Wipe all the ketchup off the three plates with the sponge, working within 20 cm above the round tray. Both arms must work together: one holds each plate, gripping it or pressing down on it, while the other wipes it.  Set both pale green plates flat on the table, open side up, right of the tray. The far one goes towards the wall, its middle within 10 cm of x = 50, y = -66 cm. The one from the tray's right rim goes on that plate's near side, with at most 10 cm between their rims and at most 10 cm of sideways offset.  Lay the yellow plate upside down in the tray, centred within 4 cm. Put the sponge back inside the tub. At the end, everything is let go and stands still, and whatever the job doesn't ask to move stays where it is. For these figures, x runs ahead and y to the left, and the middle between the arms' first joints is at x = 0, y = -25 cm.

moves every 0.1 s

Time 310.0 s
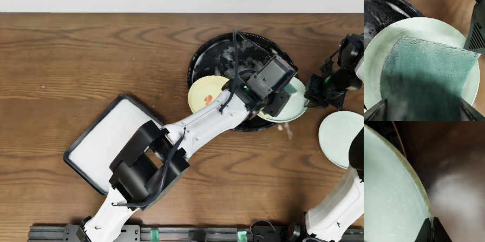C570 R585684328485599496591512460004 L557669330556575535570480432054

R511493493502497497497 L511504505
R511494494502498497497 L509503504
R511495495502499497497 L509504504
R511497495502500497497 L509505504
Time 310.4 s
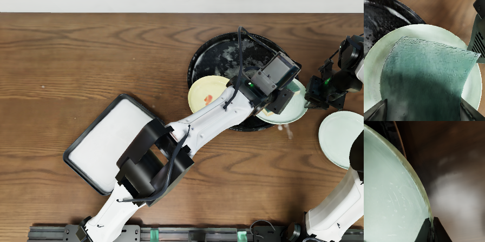C570 R585685327486599497592512463004 L559669331556575535570480431054

R510498495 L509505504
R510497495 L506506502498503501490
R510497495 L505505500
R510497495 L504503500
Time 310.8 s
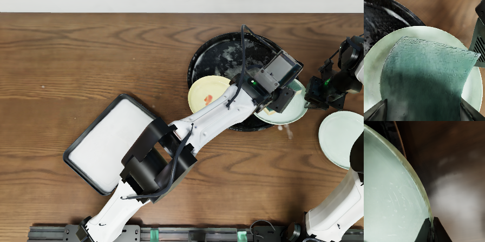C570 R585685327486599498592512463004 L561670332556576534570480431054

R510497495 L503502500
R510497495 L503503500
R510497495 L502504500
R509497496 L502504500
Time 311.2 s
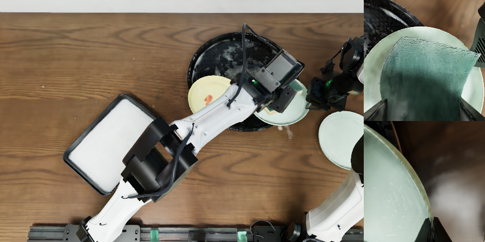C570 R586685326486599498592512463004 L561670332556576533569479430054

R507498498 L501502500
R505498499
R505498499
R504498499
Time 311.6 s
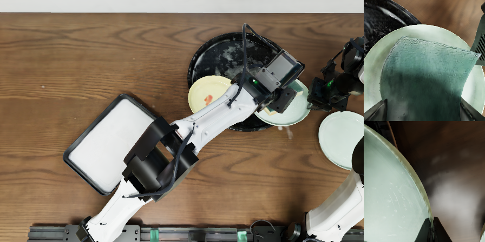C570 R587684326487599499592512464004 L562671332556576532568479430054

R503499500
hold
hold
hold
L506513505
